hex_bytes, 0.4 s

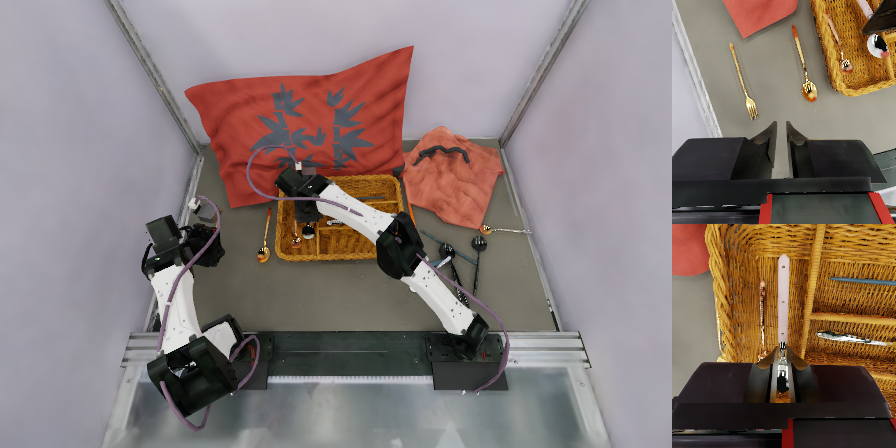R -123 895 540, -14 88 46, 99 10 11, 11. L -355 825 402, 19 71 68, 96 -1 -26, 15. Camera 963, -3 86 50, 100 4 0

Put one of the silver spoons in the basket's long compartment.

7C980B8608057F87F8FFF800800800800800800D40
